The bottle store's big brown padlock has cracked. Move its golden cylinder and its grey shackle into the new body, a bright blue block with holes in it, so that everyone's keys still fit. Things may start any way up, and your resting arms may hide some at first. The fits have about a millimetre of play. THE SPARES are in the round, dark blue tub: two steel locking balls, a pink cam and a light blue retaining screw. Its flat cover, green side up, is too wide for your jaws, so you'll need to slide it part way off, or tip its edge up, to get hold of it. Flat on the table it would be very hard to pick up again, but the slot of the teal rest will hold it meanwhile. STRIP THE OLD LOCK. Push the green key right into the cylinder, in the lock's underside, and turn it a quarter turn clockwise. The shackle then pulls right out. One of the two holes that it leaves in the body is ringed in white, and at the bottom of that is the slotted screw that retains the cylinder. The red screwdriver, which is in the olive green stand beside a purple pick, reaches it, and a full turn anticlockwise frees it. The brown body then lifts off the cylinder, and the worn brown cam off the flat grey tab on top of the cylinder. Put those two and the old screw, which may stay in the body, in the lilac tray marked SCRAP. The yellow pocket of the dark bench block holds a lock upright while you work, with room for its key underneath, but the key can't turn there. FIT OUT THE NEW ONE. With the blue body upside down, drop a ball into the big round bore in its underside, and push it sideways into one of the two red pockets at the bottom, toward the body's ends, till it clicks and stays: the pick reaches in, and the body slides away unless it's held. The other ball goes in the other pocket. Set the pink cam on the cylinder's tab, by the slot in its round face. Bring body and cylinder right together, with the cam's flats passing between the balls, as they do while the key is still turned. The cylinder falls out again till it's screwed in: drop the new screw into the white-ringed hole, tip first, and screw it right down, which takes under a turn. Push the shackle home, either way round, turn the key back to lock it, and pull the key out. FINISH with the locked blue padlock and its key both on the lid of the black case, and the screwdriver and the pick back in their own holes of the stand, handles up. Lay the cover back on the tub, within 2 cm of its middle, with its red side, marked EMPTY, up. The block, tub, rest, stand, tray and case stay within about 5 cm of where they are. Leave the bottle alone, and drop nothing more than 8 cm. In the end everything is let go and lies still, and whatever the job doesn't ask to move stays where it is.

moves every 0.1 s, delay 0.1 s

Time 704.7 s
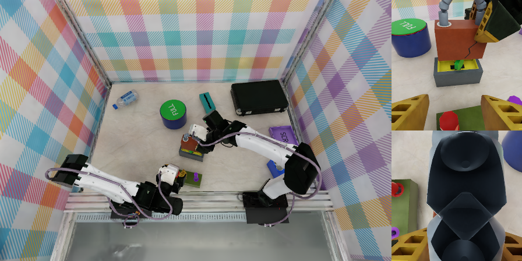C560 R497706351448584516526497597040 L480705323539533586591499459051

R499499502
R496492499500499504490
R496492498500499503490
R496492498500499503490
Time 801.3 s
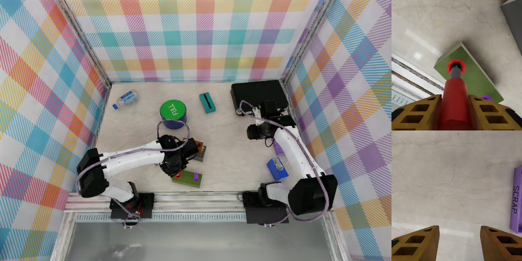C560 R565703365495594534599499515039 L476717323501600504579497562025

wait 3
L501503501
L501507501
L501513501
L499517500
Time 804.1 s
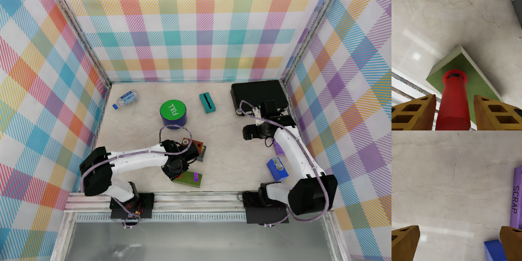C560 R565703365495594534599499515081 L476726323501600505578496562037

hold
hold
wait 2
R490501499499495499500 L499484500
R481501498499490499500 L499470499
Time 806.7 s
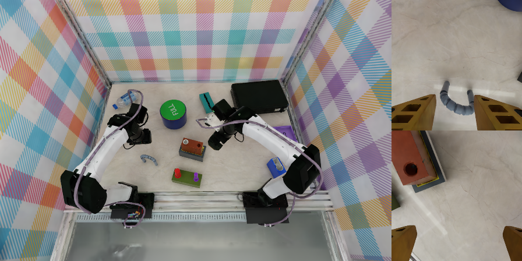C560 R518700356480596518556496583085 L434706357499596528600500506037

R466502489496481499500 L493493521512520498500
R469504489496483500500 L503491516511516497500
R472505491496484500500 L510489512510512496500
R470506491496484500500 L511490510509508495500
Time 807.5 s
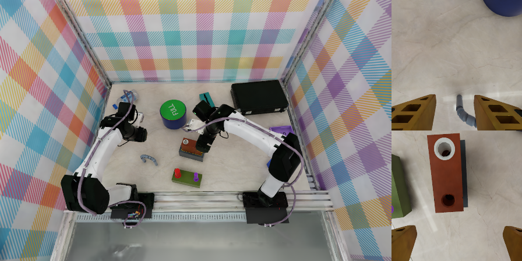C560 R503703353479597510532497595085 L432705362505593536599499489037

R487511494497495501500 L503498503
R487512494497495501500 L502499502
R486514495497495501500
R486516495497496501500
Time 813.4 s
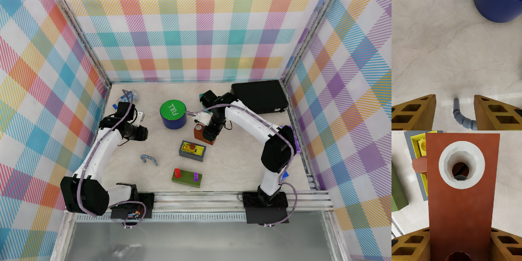C560 R514704362483599497547510587040 L433704363507593537599497488037

R530479503497508505490
R536481505497510505490
R532482502498507504490
R533486499498507504490
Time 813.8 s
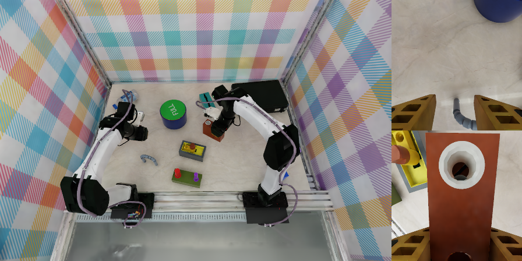C560 R524704367483598496558514580040 L433704363507593537599497488037

R533488497498507504490
R537489498498509504490
R530486499500507504490
R530487499501507504490
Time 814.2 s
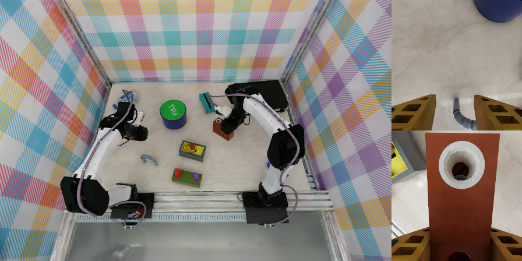C560 R536707370483598494568516572040 L433704363507593537599497488037

R531488499502507504490
R537490501502509503490
R529488503503507503490
R528488503505507503490
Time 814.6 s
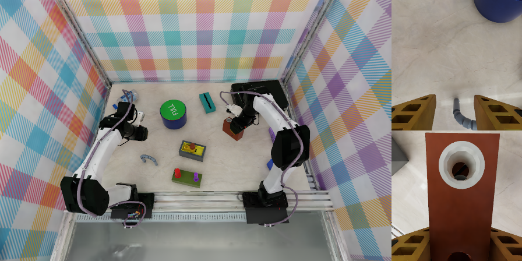C560 R547709371483598493576518563040 L433704363507593537599497488037

R530489503506507503490
R538492504507509502490
R530489506507507502490
R529489506508507501490
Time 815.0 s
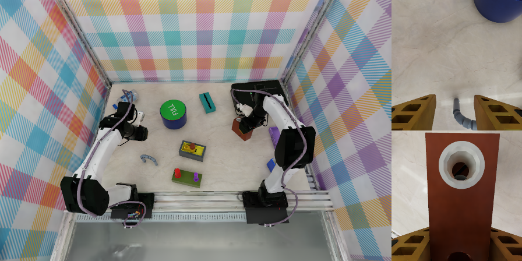C560 R559711373482598495583518553040 L433704363507593537599497488037

R531489506509507500490
R539491505509509500490
R533489504509508499490
R533489505510507498490
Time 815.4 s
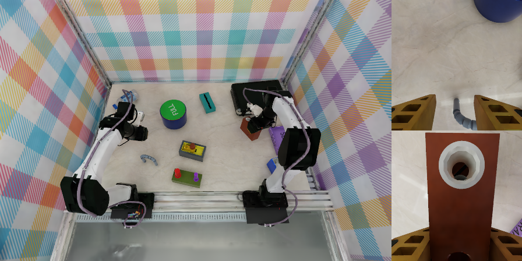C560 R570713374482598499589517543040 L433704363507593537599497488037

R534489504511507497490
R540490504511509497490
R534488504510508497490
R535488504511507496490
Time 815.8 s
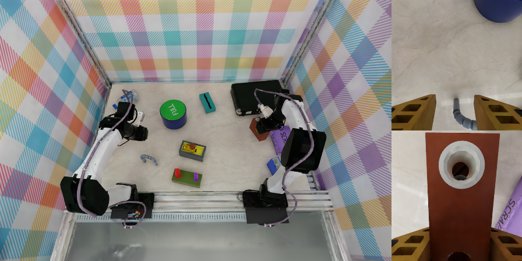C560 R581715374484599503593514533040 L433704363507593537599497488037

R536488503511507495490
R544489501512509494490
R536487502511507494490
R535487502511507493490
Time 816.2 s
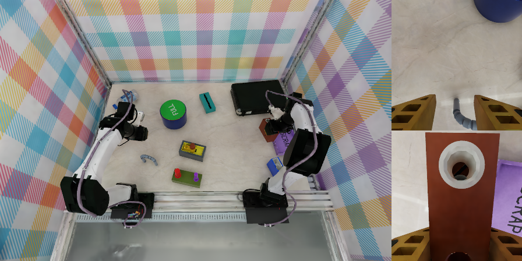C560 R593717373487599509597510523040 L433704363507593537599497488037

R533486502511506493490
R535486501511507493490
R534486501511506493490
R527485503510504493490
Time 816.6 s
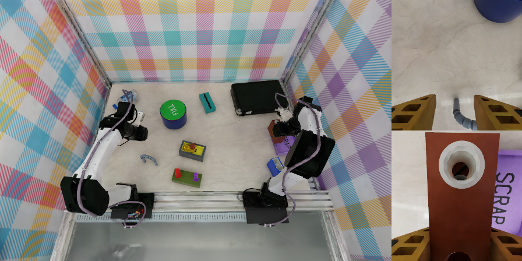C560 R602719371491599513599507514040 L433704363507593537599497488037

R519488504509501494490
R513490505509500494490
R510492505508499495490
R510491505508500495490
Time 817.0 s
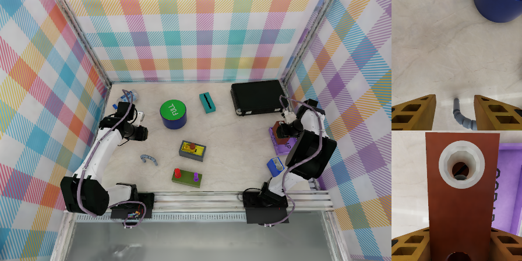C560 R605721371493599515599505512040 L433704363507593537599497488037

R511490507508500494490
R511490507508500494490
R511491507508500495490
R510488507507500495490
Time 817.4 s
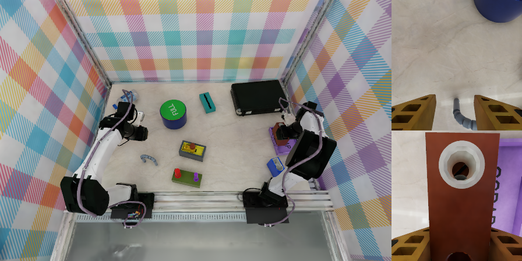C560 R606724371494599516599504511040 L433704363507593537599497488037

R510487507507500495490
R508485506507499496490
R507485506506499496490
R507485505506499496490
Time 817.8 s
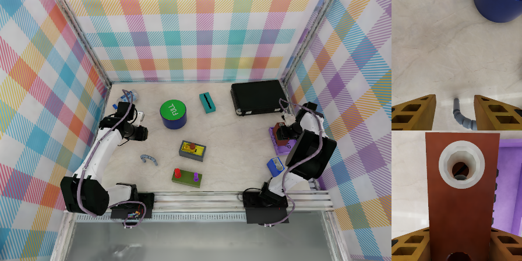C560 R607724371495598517599503511040 L433704363507593537599497488037

R507485506506499496490
R507485506506499496490
R505487505505499497490
R503492504503500498490
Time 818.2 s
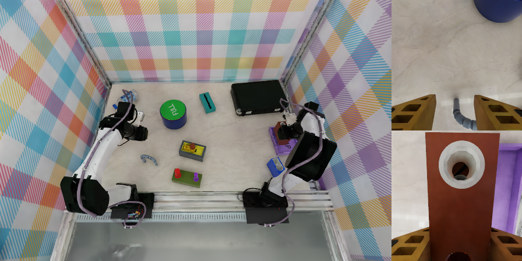C560 R608721371497598520599501511040 L433704363507593537599497488037

R502496503
R502498503
R502498503
R502498503
R501498503
R501498503
R501498502
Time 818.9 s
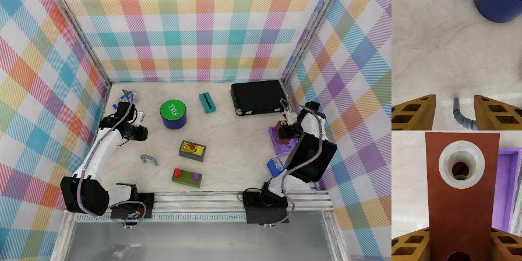C560 R608721372498598521599500512040 L433704363507593537599497488037

R501499502
hold
hold
hold
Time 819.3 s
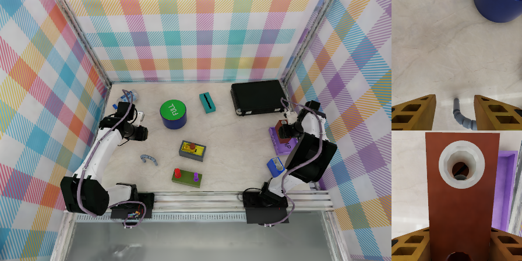C560 R608720372498598522599499512040 L433704363507593537599497488037

hold
R500509500
R500515501
R499519501
R498524498
R496526495496500502490
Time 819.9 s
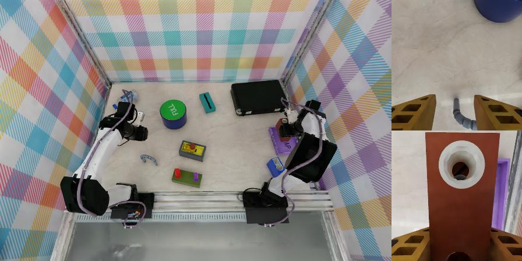C560 R610720375500597526599497511040 L433704363507593537599497488037

R495527493495500503490
R495525493496500503490
R494525493496500503490
R494526492496500503490
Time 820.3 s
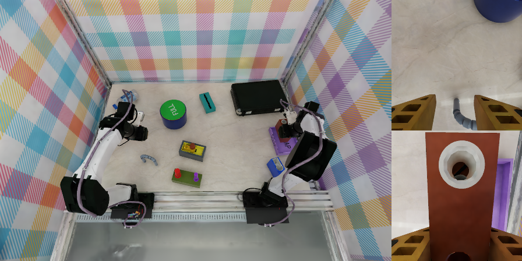C560 R610723375500597526599497511040 L433704363507593537599497488037

R494526492496500503490
R494523492496500503490
R494519492496500503490
R493519491495500503490
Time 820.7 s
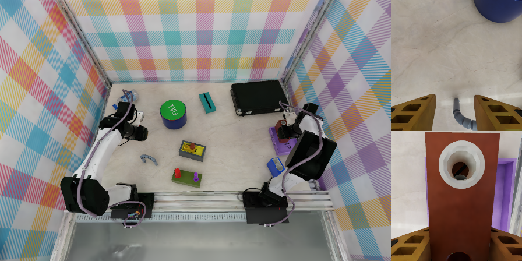C560 R610725375501596526599496511040 L433704363507593537599497488037

R493518491495500503490
R493519490495500503490
R493519490495500503490
R493518490495500503490
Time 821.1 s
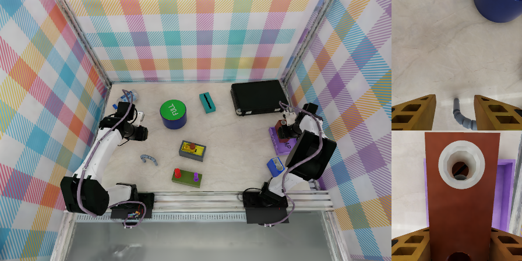C560 R610726375501596527599496511040 L433704363507593537599497488037

R492515490494500504490
R493514489494500504490
R494514489494500503490
R493514489494500503490
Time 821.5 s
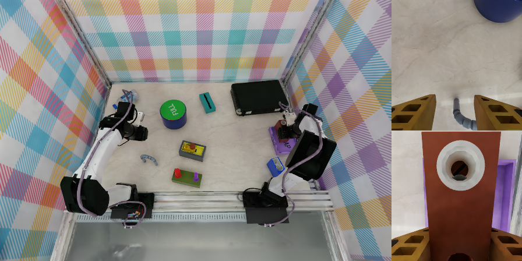C560 R610726376501596528599496511040 L433704363507593537599497488037

R493514489494500503490
R494513489493500503490
R495513488493500503490
R494513488493500503490
R494513488493500503490
R494513488493500503490
R495513488493500503490
R495513488493500503490
R494504490491501503490
R494496491489501504490
R495493488489501503490
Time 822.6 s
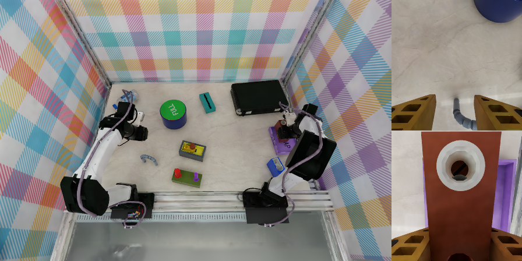C560 R610726376500596527599497510040 L433704363507593537599497488037

R494491484489501503490
R494492484491500501490
R494492485492500501490
R495493488494500501490
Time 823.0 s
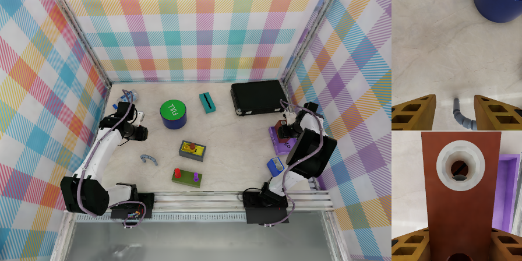C560 R610725375498597523600499510040 L433704363507593537599497488037

R495493489494500501490
R495493489494500500490
R495493489494500500490
R496493491495500500490
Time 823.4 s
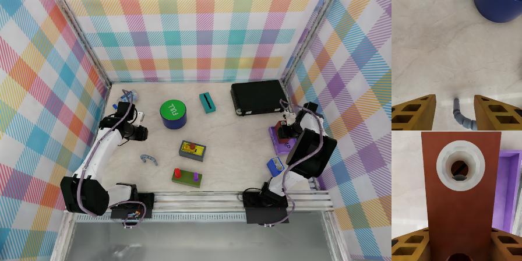C560 R609726372498598518600500510040 L433704363507593537599497488037

R499491499
R502490505
R502492506504500499490
R501495505503500500490
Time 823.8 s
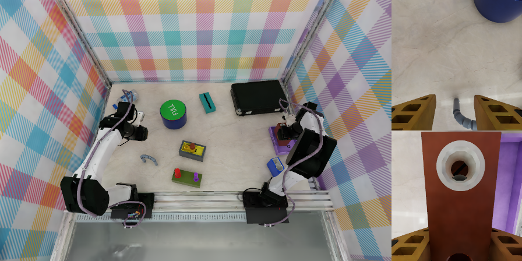C560 R609725371498599515600501509040 L433704363507593537599497488037

R500497503
R500497503
R500497503
R500497503
R500497502
R499498502
R499498502
R500498501
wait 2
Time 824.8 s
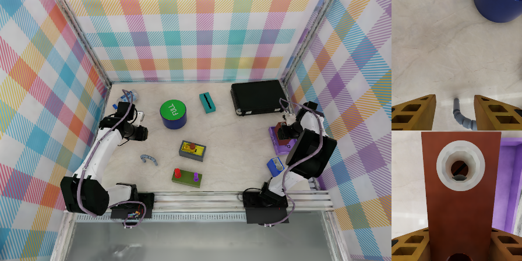C560 R608724371498599516600501510040 L433704363507593537599497488037

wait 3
R500504501
R500508501
R500508501
R501511501
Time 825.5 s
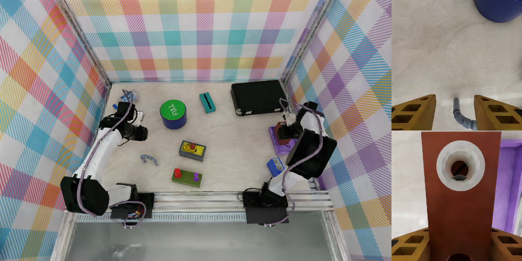C560 R608724372498599517600501510040 L433704363507593537599497488037

R500514500
R499516499
R499519497
R498522496
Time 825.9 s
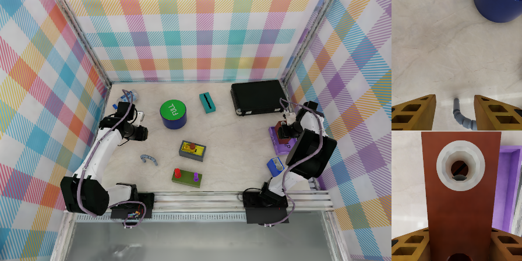C560 R609724373499598519600500510040 L433704363507593537599497488037

R498523496
R498521496
R498519496
R498518495497500501490
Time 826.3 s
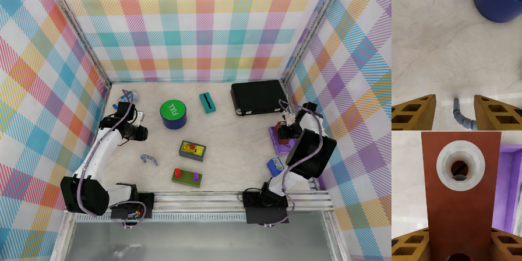C560 R609725373499598520600499510040 L433704363507593537599497488037

R498518495497500501490
R497518495496500502490
R497517495496500502490
R498515495497500502490
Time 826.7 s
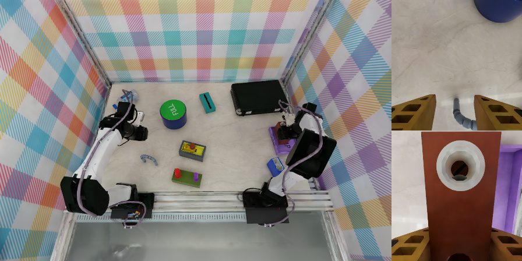C560 R609727373499598519600499510040 L433704363507593537599497488037

R498511496
R499506498
hold
hold
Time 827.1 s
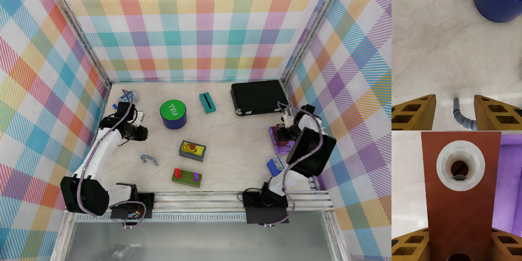C560 R609730372498598518600500510040 L433704363507593537599497488037

hold
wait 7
R499501499499500500518
R499501499499500500518
R500501499499500500517
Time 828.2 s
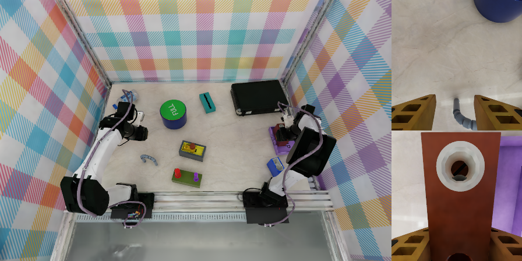C560 R608730372497598518600501510056 L433704363507593537599497488037

hold
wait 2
R501484495
R501470492
R492455497
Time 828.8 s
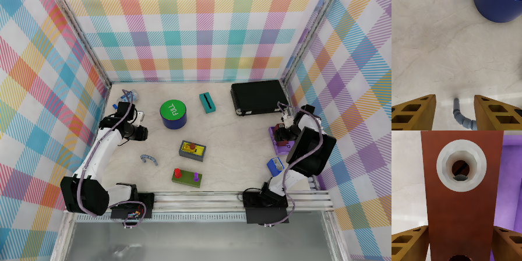C560 R608729372497599516600502510057 L433704363507593537599497488037

R483443503
R473448507
R463460507
R461470504497502499500
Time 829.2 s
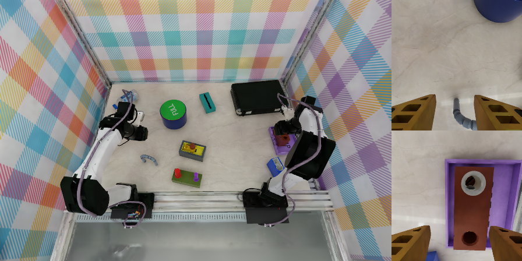C560 R601716377496598520599501513057 L433704363507593537599497488037

R473477500497503499500
R475475502498505497500
R473475503499506497500
R467474505499506496500
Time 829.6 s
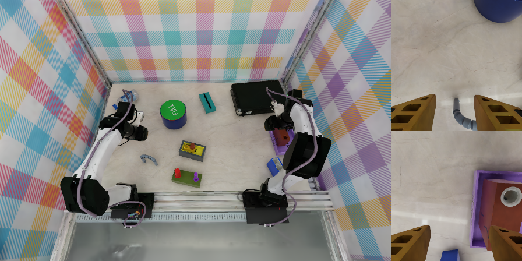C560 R589712379495598517599503513057 L433704363507593537599497488037

R474477503500505496500
R476479500499506496500
R474480499499507496500
R469479500499508495500
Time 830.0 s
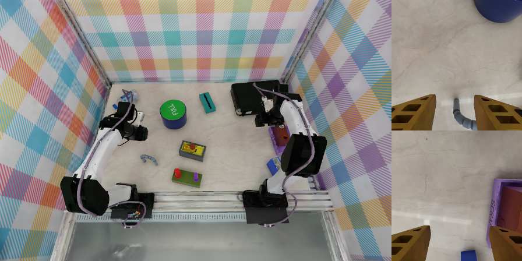C560 R578708381496599517599502512057 L433704363507593537599497488037

R474482500499507495500
R476485499499508495500
R475488497499509494500
R470488497499509494500
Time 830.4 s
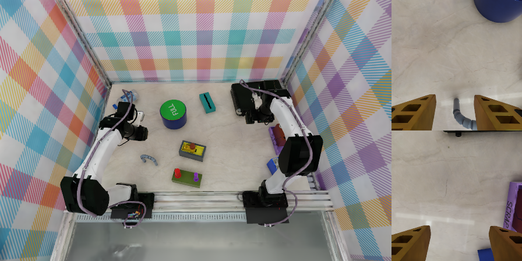C560 R566704382497598517599501510057 L433704363507593537599497488037

R475489498499508494500
R477489498500509494500
R476490496501511493500
R470489495501511492500
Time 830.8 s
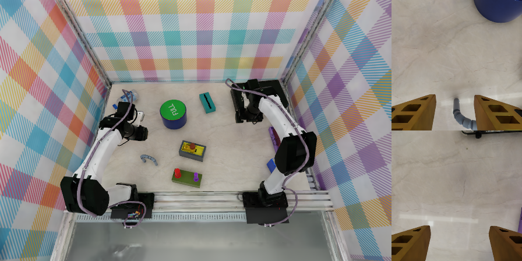C560 R554703382500599517600499507057 L433704363507593537599497488037

R476490495502509493500
R478491495503510493500
R479492493504512492500
R473491494505512491500
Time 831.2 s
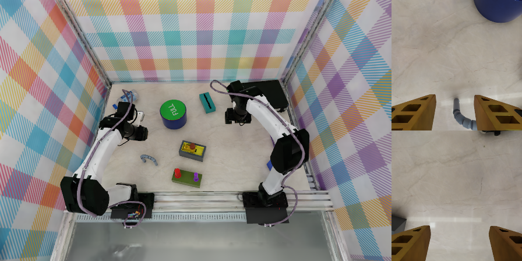C560 R541702380503598518600496502057 L433704363507593537599497488037

R477491495505510492500
R479492494506511492500
R480493492507512492500
R475493492509512492500
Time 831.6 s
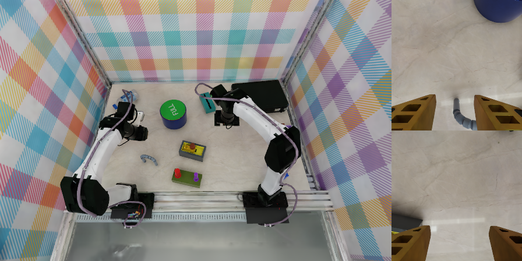C560 R529702377507597521600493496057 L433704363507593537599497488037

R480493493508510493500
R481493493510511494500
R481493492512511494500
R475493491513511494500
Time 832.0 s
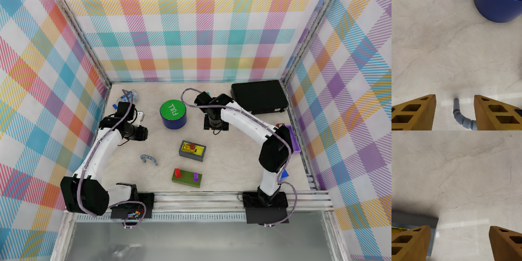C560 R518702373511596526599492490057 L433704363507593537599497488037

R479493493512509494500
R481494494513510496500
R482495492514510496500
R476495490516510497500
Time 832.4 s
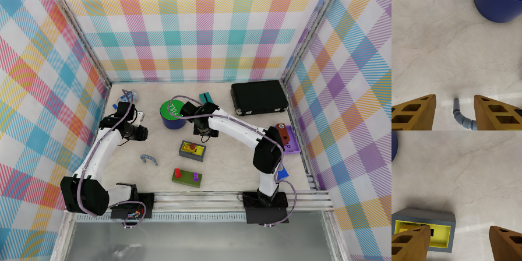C560 R508703367513594533598491485057 L433704363507593537599497488037

R479494493515508497500
R480495493516508499500
R482494494516508501500
R481494495517508502500
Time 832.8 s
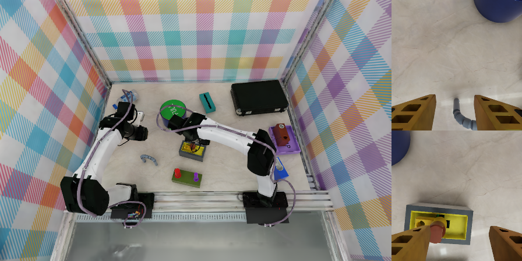C560 R499705361514590540598493481057 L433704363507593537599497488037

R481495496516507502500
R485496499515506501500
R491498504513505501500
R495498507511504501500
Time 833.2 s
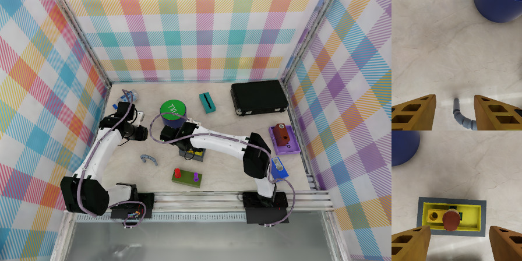C560 R493707356513588546597497477057 L433704363507593537599497488037

R498500508510504500500
R500503507509503498500
R501506505508502497500
R502507504508502497500
